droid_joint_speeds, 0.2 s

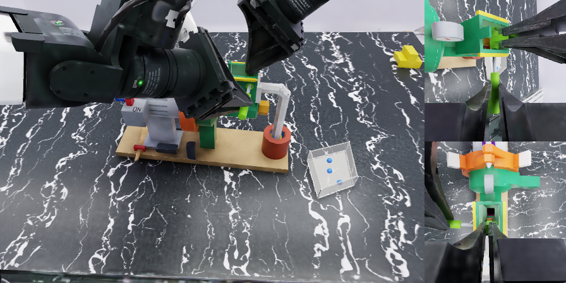R joints 30 97 90 -52 -36 -43, 307 -34 209, 7 71 -70, 100 -10 0, 6. L joints -52 78 53 -6 -9 -60, 248 -19 187, 65 -57 -50, -7 -70 71, 10. Camera -104 -8 483, 67 5 -74, 6 -100 -2

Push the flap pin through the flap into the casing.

[0.00, 0.00, 0.00, 0.00, 0.00, 0.00, 1.00, -0.05, -0.02, -0.05, 0.06, -0.12, -0.02, 1.00]
